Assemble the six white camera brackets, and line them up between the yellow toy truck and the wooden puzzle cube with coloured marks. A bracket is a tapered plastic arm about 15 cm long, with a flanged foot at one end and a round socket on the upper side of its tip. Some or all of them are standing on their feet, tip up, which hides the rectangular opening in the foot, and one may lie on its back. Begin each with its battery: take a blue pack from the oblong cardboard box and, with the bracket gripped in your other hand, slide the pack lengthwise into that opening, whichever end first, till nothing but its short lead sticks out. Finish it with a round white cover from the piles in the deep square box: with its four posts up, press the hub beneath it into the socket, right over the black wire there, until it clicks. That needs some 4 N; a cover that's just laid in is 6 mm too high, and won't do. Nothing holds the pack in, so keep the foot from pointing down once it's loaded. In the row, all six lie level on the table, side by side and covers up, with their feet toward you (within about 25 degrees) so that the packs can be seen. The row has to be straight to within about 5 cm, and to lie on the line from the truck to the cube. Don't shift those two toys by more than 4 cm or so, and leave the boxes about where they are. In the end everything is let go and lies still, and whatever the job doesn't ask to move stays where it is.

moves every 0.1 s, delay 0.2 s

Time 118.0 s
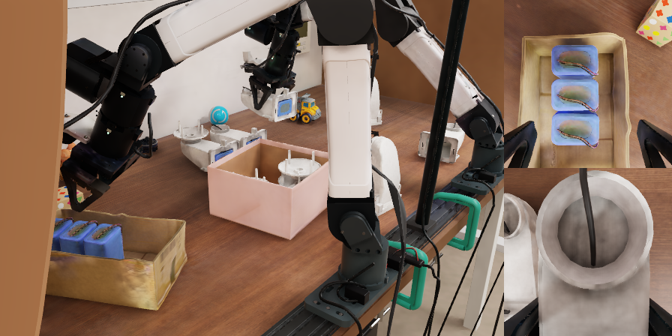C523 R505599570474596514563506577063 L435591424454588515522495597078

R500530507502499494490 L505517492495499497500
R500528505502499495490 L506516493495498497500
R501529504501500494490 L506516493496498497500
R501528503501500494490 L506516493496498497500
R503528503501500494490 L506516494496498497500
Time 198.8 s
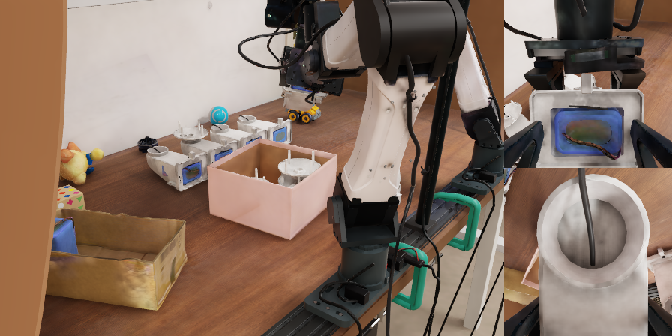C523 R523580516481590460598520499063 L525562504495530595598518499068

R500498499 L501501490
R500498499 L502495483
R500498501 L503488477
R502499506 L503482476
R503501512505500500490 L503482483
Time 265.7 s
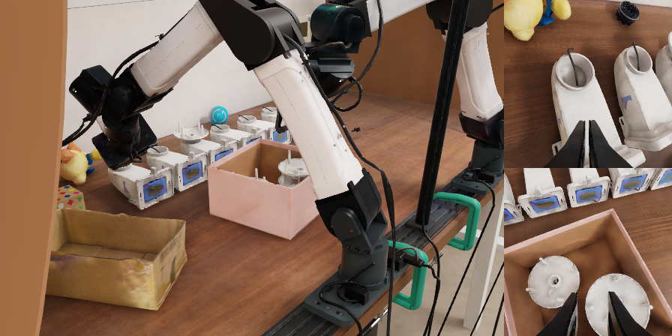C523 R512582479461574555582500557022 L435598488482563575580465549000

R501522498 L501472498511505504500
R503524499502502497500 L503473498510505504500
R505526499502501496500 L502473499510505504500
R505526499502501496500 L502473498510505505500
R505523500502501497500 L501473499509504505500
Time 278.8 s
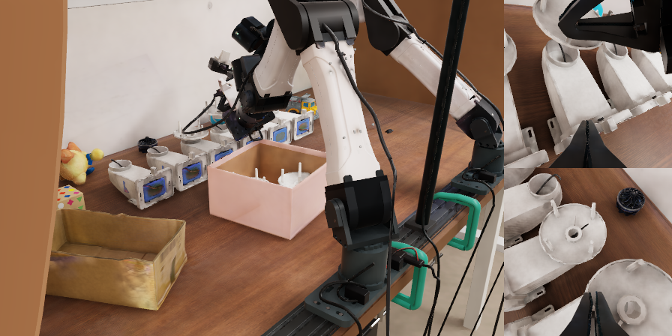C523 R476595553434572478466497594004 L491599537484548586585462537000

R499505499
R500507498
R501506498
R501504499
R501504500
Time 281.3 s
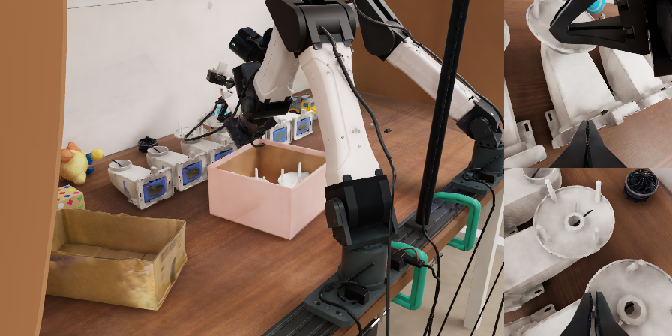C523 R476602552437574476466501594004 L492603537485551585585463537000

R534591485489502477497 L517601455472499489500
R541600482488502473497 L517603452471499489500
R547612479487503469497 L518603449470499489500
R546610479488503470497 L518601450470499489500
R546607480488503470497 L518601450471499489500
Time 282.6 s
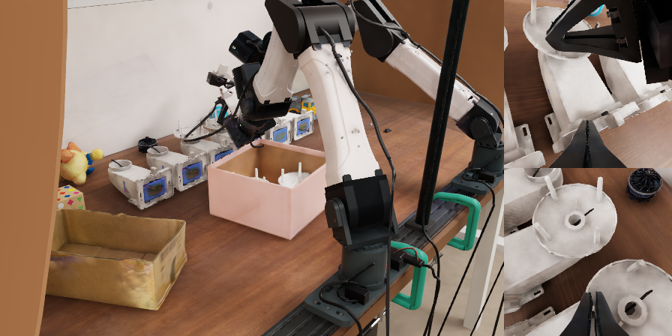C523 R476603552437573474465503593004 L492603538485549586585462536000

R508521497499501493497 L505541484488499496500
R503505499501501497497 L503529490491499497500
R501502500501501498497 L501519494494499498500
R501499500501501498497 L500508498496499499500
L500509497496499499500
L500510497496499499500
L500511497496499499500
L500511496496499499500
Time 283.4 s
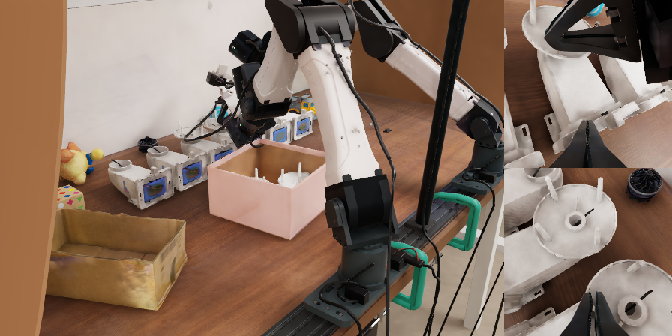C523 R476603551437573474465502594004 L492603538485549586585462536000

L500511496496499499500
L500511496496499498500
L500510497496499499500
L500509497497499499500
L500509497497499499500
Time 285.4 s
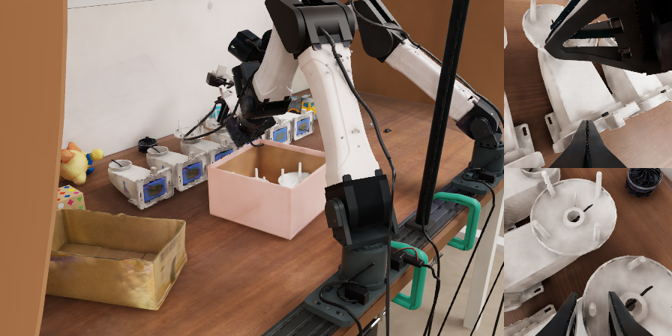C523 R476603552438575476466502594023 L492603537486552584585462538004

R507451493500504507500 L510443473502515511500
R507457493499504506500 L508443479504515510505
R507470490496509505494 L507445478505517511507
R506482487494514505494 L510451472502519511506
R506488486493512503500 L508456477503517509500
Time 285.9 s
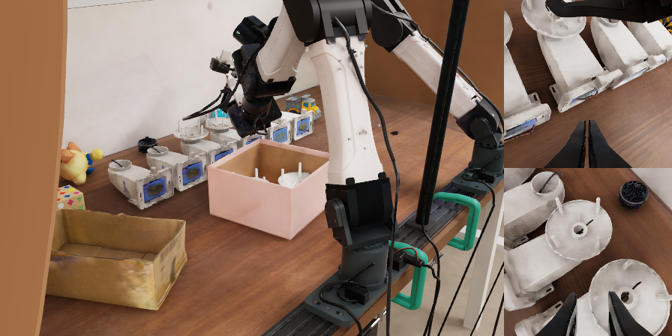C523 R478593551433572480471500596020 L497596526493561579591471531007

R506487483491514503500 L509453477505519510500
R505485483491516505500 L511456473503520511500
R506484486493513504500 L509458479505517510500
R506483485492515503493 L509458478506518511508
R505484485491517504493 L511463471503520510508
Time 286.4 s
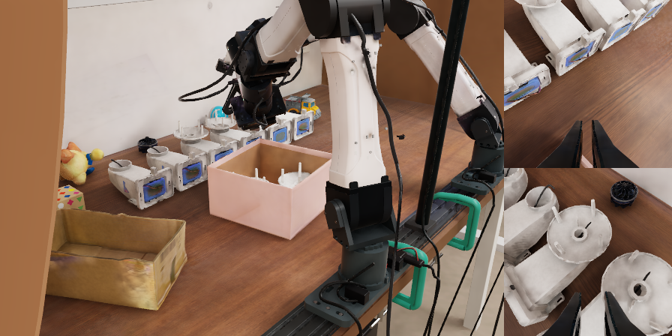C523 R480595547428568487490509599017 L501590513504570571597479515009

R505485487493514504500 L508466478504517509500
R506486486492515504500 L508465479506518510500
R506486486491517504500 L511468473503520510500
R506486488493514504500 L507468480506516509500
R506486487492515504495 L506467481507518510508
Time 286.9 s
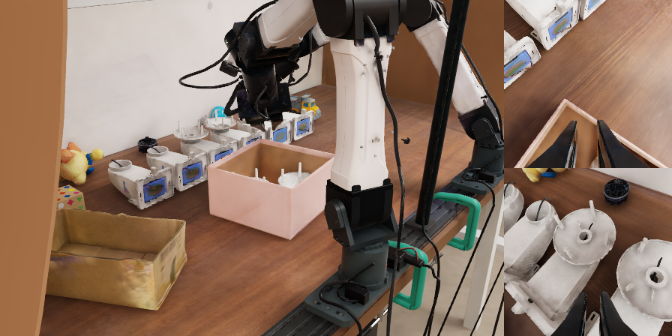C523 R481595544425565495510519598011 L507589500513580559599485498016

R507486487492517505495 L510472474504519510508
R506486490494514504500 L507474481505516508500
R506486488493516505496 L506477482507517509500
R506486489492518506500 L507485477504517509500
R507487490494514504500 L506485482505514508500
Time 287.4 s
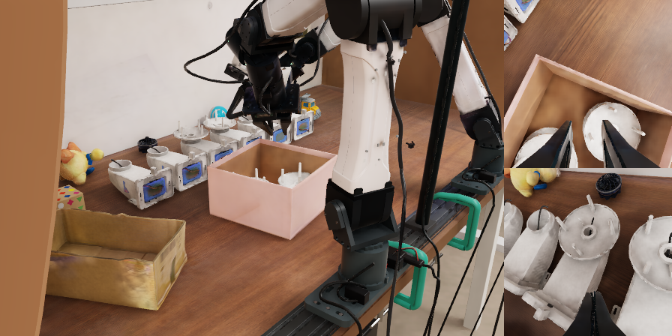C523 R482595540423563503527528592000 L511587489518585550598490480024

R505486493496509503500 L502492492508510507500
R504485498499505504500 L498500498508507506500
R504485498500502504500 L498504499508504505500
R504485497501501503500 L496502502508503504500
R503484497502500503500 L496500503508502503500
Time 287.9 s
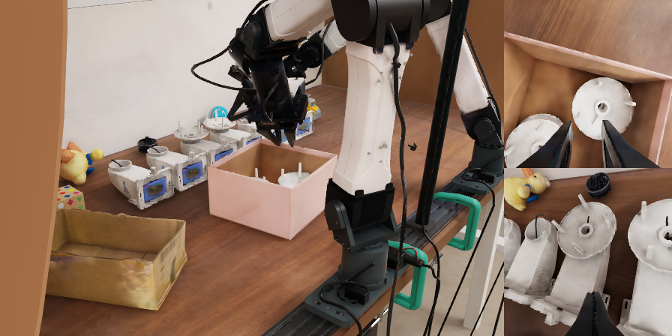C523 R483596539423563509538534586000 L514591483521587545595493468024

R501486497502500503500 L495497504508501503500
R501493497 L495497504507501502500
R501500497 L495497505507501502500
R501503499 L495497506507501502500
L495499505507500502500
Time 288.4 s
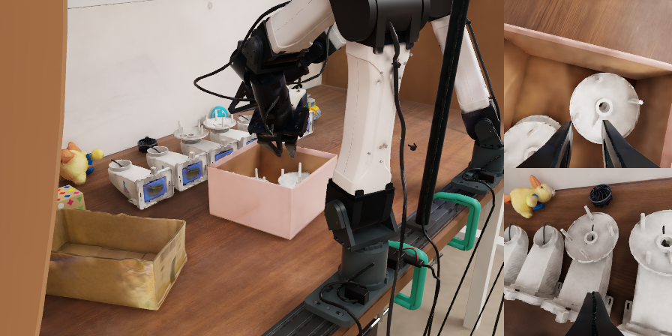C523 R484592538421561510537534586000 L514595483521586546594495467024

L495498505506500502500
L496495504506500501500
L495492505506500501500
L495491505506500502500
L495490506507500502500
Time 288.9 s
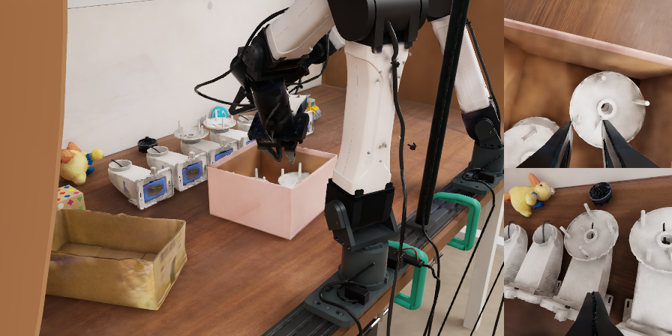C523 R484592538421561510537534586000 L514598482521587546594495467024

L495490506507500502500
L497491504505501501500
L499491503504501500500
L500491503504501500500
L501492503504501500500
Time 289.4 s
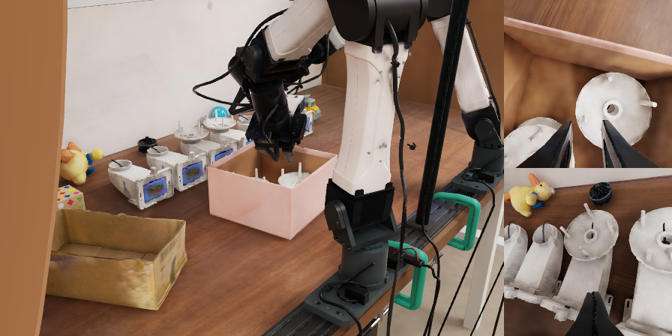C523 R484592538421561510537534586000 L513598483519586548595497468024

L501494503503501500500
L501497501
hold
hold
hold
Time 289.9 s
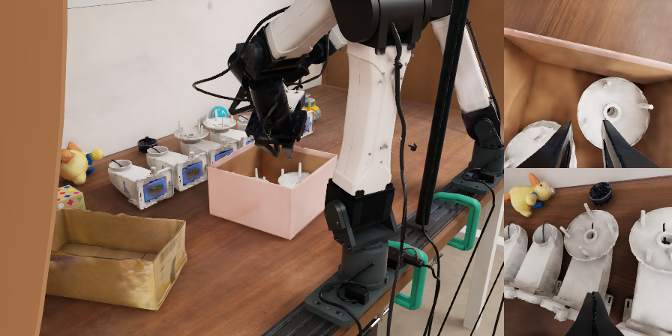C523 R484592538421561510537534586000 L513596484520584550594498467024

L500508501500501501500
L499515501501502501500
L500520500
L502519497498502499500
L502520497497501498500
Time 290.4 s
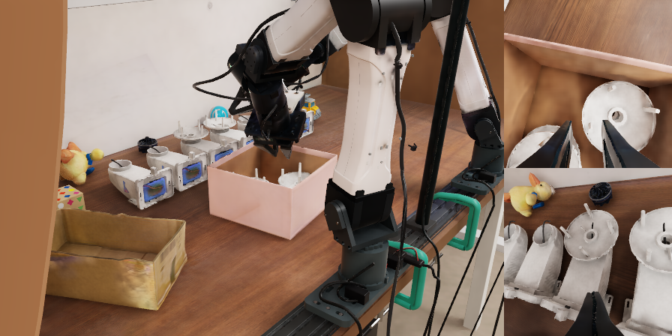C523 R484592538421561510537534586000 L512597485518582553594501466024

L502520497497501498500
L502521496496500498500
L503520496496500498500
L502517496496500498500
L502518497496500498500
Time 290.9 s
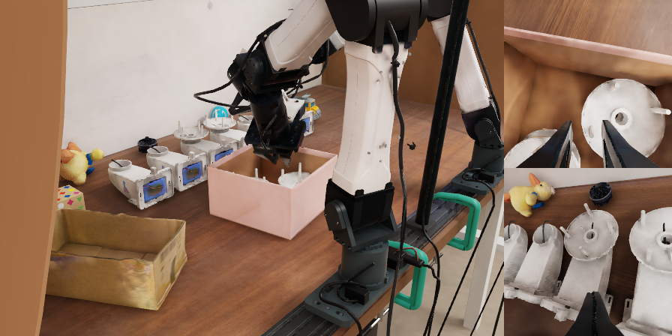C523 R484592538421561510537534586000 L512601485519582554594502465024

L502519497497500498500
L502517496496500498500
L503514495496500498500
L502511496496500498500
L502511496497500498500
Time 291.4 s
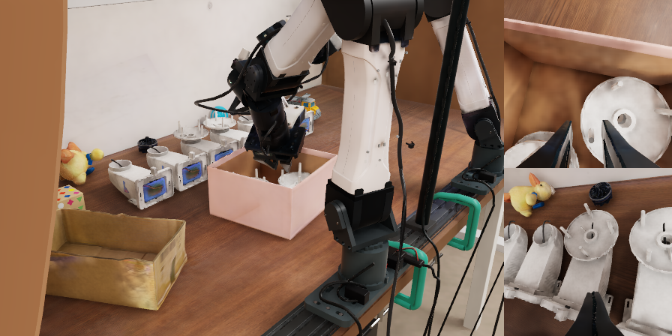C523 R484592538421561510537534586000 L512603485519582553594501465024

L502511497497500498500
L502511497496500498500
L502509497497500499500
L501505498
L501502499
hold
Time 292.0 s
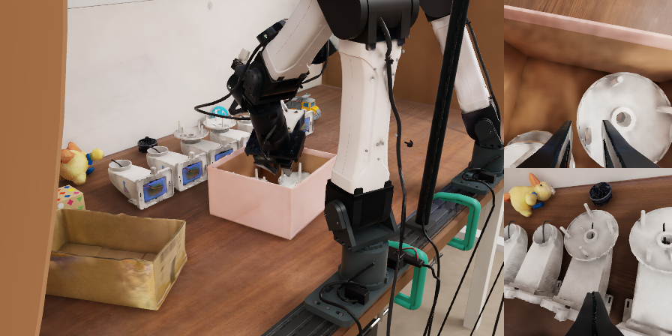C523 R484592538421561510537534586000 L513605484520583551594499465024

hold
L500501500500500500490
L500501500500500500490
L500500500500500500495
hold
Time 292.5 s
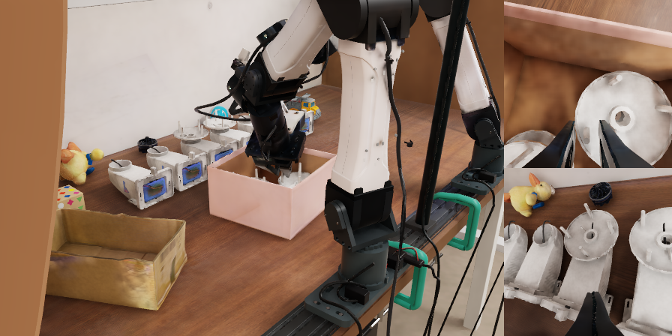C523 R484592538421561510537534586000 L513606484521583551594499465014

hold
hold
L500500500500500500486
L500500500500500500486
hold
hold
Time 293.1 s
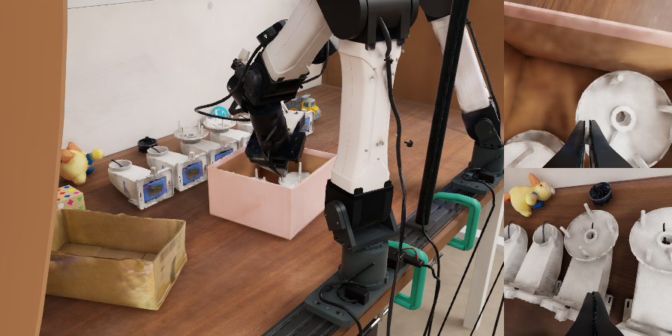C523 R484592538421561510537534586000 L513606484521583551594499465004

hold
L499491501501500501497
L497482502502500502497
L494470500501500501497
L488458501501500501497
L482446506505500503497
L480441508507500504497
L485453508508501504497
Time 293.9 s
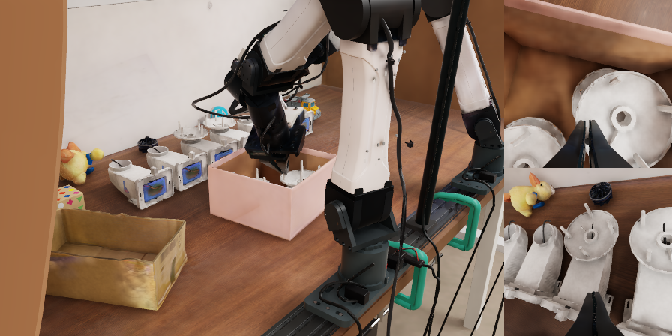C523 R484592538421561510537534586000 L512600481523586545594493465004

L489452508508501504497
L494449506506501502497
L494448507507501503497
L485450512508497504497
L480455512507493503497
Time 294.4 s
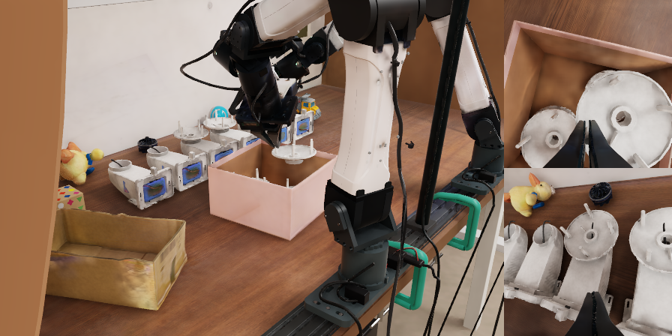C523 R484592538421561510537534586000 L509586482522586546594495465004

L469466517506487502497
L461480519504483501497
L464492516502483499497
L461495516501481500497
L458492518502479501497
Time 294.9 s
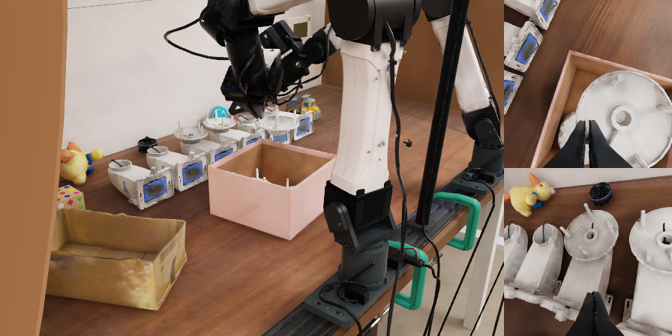C523 R484592538421561510537534586000 L499578487514584552597498476004

L461491517502481501497
L459493516502480501497
L456493518502478501497
L459492516502480501497
L458492515501479501497
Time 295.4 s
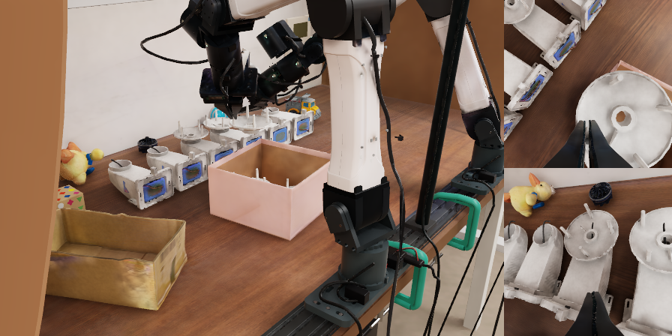C523 R484592538421561510537534586000 L485579494503583555600498497004

L455492517502478502497
L458491516502480502497
L457492514501479502497
L454492515502477502497
L457492514502479502497
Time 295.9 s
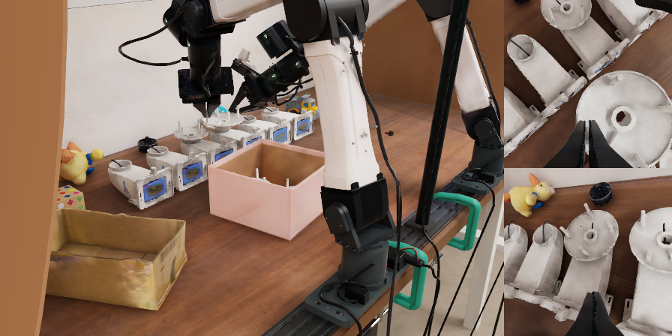C523 R484592538421561510537534586000 L472580501491584554598498519004

R492501487 L456493513502478502497
R484503474 L454492515502478502497
R481503470500499500500 L457491513502479502497
R480504468 L456493512502478502497
R479504471 L455494511501477501497
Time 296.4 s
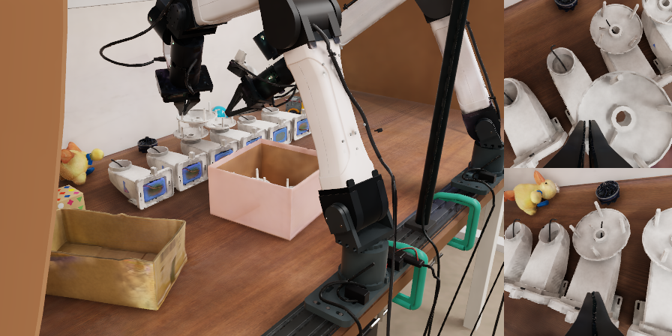C523 R480592531421561508535534588000 L457581508478583552592499540004

R481503474 L458494510501479501497
R481504472 L463503509501482502497
R483505474 L469508507501486502497
R484506476499502499500 L473510507501488502497
R490506485 L478504505501491503497
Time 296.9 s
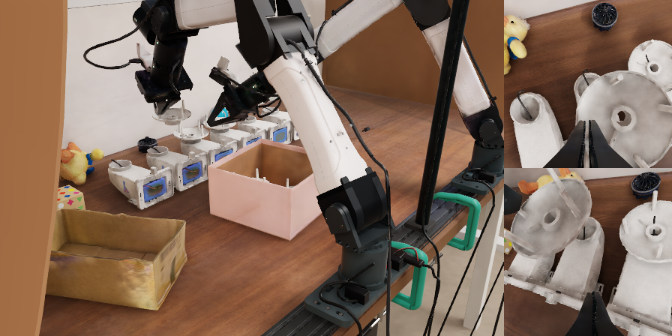C523 R471593518420559508533534588000 L445585514470583547582498557004

R494509492 L480502504502493503497
R497511497500503499500 L482500504502495504497
R497513497 L483501505502495504497
R497512495 L485503503501496503497
R497510496 L485501503502496503497
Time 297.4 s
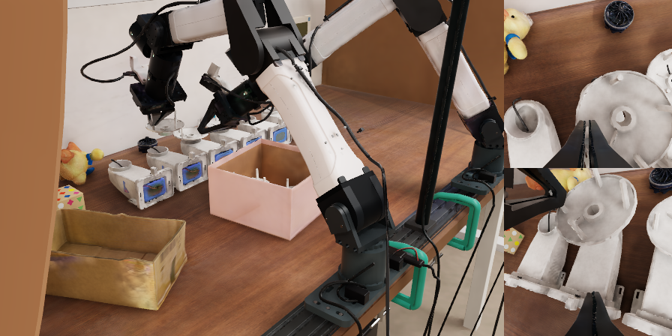C523 R468595513420560508534534588000 L442591516468583545580498560004

R498509497 L486499503502496503497
R497508497 L486498502502496503497
R497507497 L487500502501496502497
R497508496 L487501502501496502497
R497505497 L487497501501496503497
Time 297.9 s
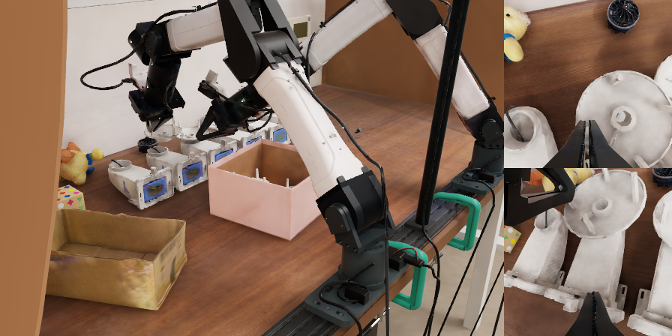C523 R467599512421560508535534588000 L441595517468583545580498560004

R498502498 L488493501502496503497
R498500499 L488490501502496503497
R498500499 L488490500502496503497
R498500499 L488490500502496503497
R498500499 L489491500502496503497
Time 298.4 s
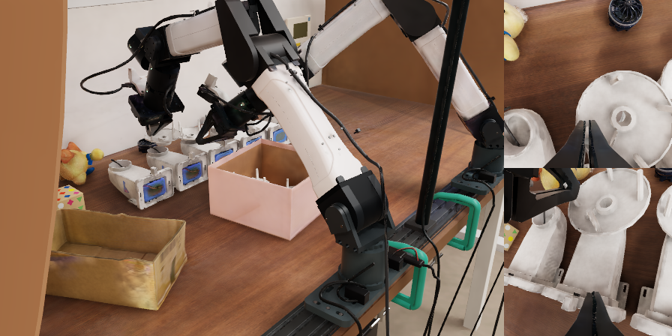C523 R467600511421561508535534588000 L440596518468583545579498561004

L490493499501497503497
L494496499
L497498500
L499499500
hold
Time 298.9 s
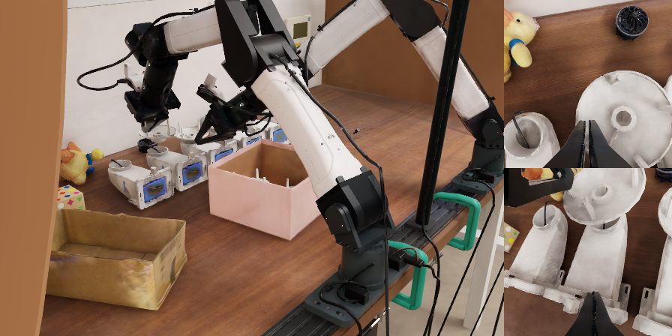C523 R467600511421560509535534587000 L438594517464582545578499563004

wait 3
L499503499
L497505498500500499497
L496507496
L497508496
L499504497
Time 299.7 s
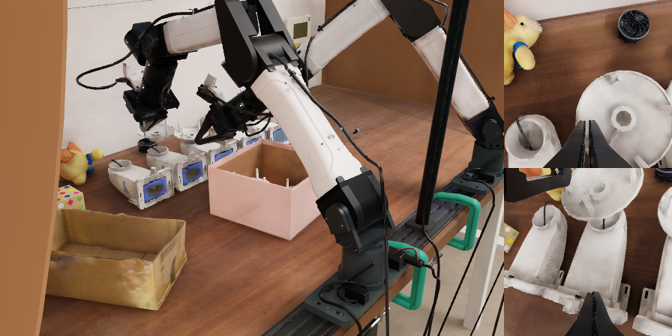C523 R467600511421560509536534587000 L436595517464582545577500564004

hold
L502501500
L502501500
L502501500
L502501500
L502501500
L502501500
L502501500
L502501500
L502501500
L502501500
hold
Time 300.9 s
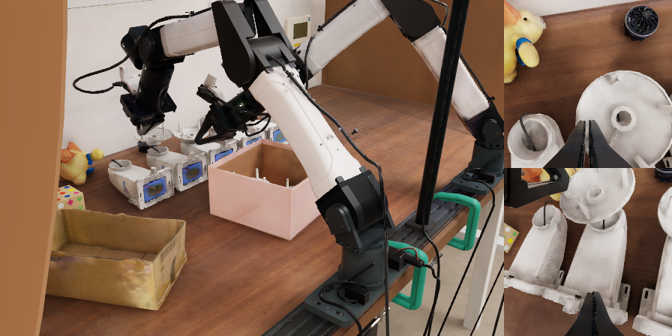C523 R467600511421560509536534587000 L436595517464582544577499564004

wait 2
R500501500 L504506498498500499497
R501502499499499500500 L507511498497500498497
R501504499 L506513498497500498497
R502507499499499498500 L505513499497500498497
R503511499499499497500 L504513500
R503513499499499497500 L504514500497500498497
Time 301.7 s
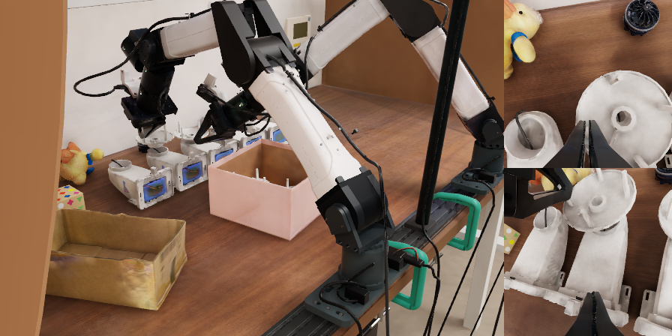C523 R466600511420560509535534587000 L436597516465583544577499564004

R503513499499499497500 L504514499497500498497
R503512499499499497500 L504512500
R503512499499499497500 L504509500
R503511499499499497500 L504508500
R511528498498499493500 L506518497496500497497
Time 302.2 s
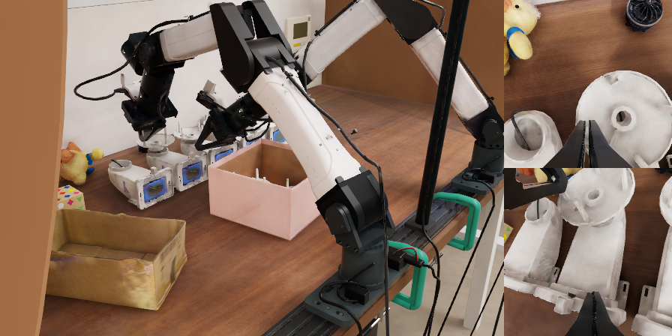C523 R467604511422562509536533587000 L436599516466584543577499564004

R518544498498499488500 L508528495494500496497
R527561497498499483500 L512544489491500493497
R536579497497499478500 L515559482487500491497
R546595496497499474500 L521573476483500488497
R555610495497499470500 L526589469479500485497
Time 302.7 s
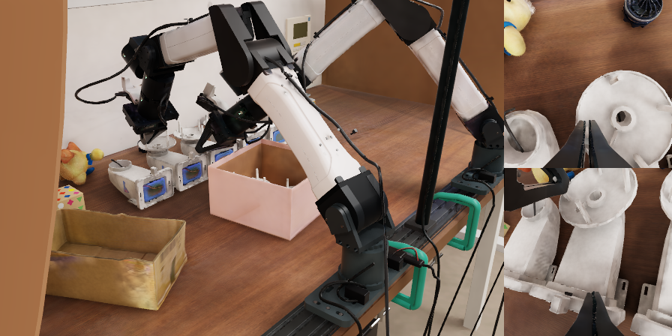C523 R467605511422562509536533587000 L437601516467584543578498563004

R559615495497499468500 L531597463477500483497
R562617495497499467500 L535608458474500481497
R560610495497499468500 L535607458474500481497
R560609495497499468500 L535605459475500482497
R560609495496499469500 L535603459475500482497
R560609495496499469500 L535605458474500482497
R560609495497499468500 L535605458474500482497
R560609495497499468500 L535605458474500482497
R555601496497499471500 L528587467479500485497
R549592496497499474500 L521569475483500489497
R539575497497499478500 L516550482487500492497
R530560498498499483500 L510533488491500495497
R523549498498499486500 L506518493494500497497
R515532499498499491500 L504505497497500499497
R510521499499499494500 L503502498498500500497
R506510499499499496500 L502499500
R507512499499499496500 L503500498
R507513499499499496500 L502500499
